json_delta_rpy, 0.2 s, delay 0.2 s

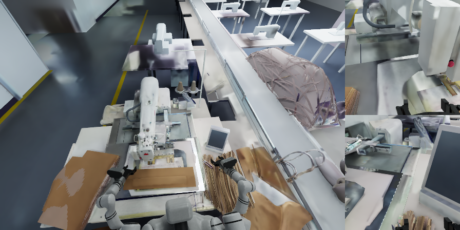R 427 -320 108, 78 22 -58, 28 -96 1, 62. L 422 325 104, 78 -21 -59, -26 -97 1, 62. Camera -50 35 1207, 66 -4 -75, -9 -100 -2

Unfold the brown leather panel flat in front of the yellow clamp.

{"right": {"position": {"x": -7.3, "y": 29.8, "z": 0.9}, "rotation": {"roll": -3.0, "pitch": 2.5, "yaw": 7.2}, "grip": 0.70}, "left": {"position": {"x": -5.5, "y": -0.4, "z": -2.4}, "rotation": {"roll": 2.7, "pitch": 2.5, "yaw": -7.8}, "grip": 0.71}}
